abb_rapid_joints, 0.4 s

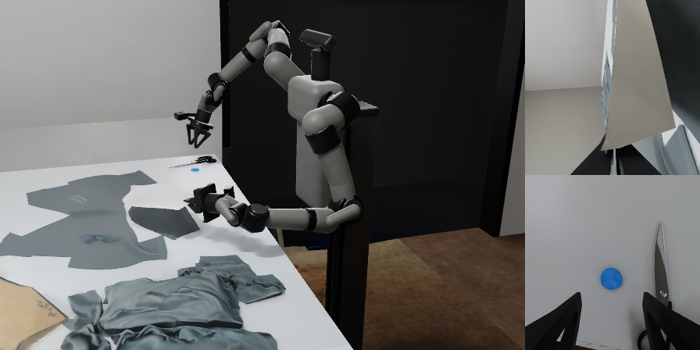R joints -45 113 -70 -107 70 20 -23, 299 -520 110, 37 5 -93, 14 -99 0, 50. L joints 20 19 5 -125 -61 -55 -29, 477 38 112, 53 -83 -18, -9 15 -98, 1. Torso joints 695. Base. Camera 897 1673 806, -35 -87 -34, -93 37 0
T_ROB_R: MoveAbsJ [-45.3,113.1,-70.0,-106.6,70.4,20.5,-23.5], vmax, fine, tool0;
T_ROB_R: g_MoveTo 50.3;
T_ROB_L: MoveAbsJ [20.2,18.7,5.2,-125.4,-60.7,-54.9,-29.1], vmax, fine, tool0;
T_ROB_L: g_MoveTo 1.5;
Set_torso [695.1];
Set_base [0.0,0.0,0.0];

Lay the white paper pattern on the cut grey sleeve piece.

T_ROB_R: g_MoveTo 50.2;
T_ROB_L: MoveAbsJ [17.5,18.1,1.6,-122.2,-62.8,-57.5,-27.9], vmax, fine, tool0;
T_ROB_L: g_MoveTo 0.0;
